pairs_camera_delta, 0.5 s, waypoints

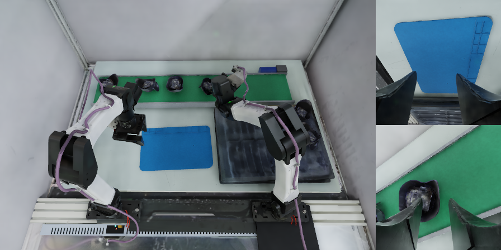R 143 -168 1063, 17 -59 79, 85 49 19, 37. L -179 43 937, -3 53 85, 6 -85 53, 56. Camera 950, -2 -50 -86

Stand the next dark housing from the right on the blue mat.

R: position x=-5 y=+3 z=+31 rotation rx=-2.7 ry=-2.7 rz=-0.3 grip=-1 | L: position x=+0 y=+0 z=+0 grip=+1
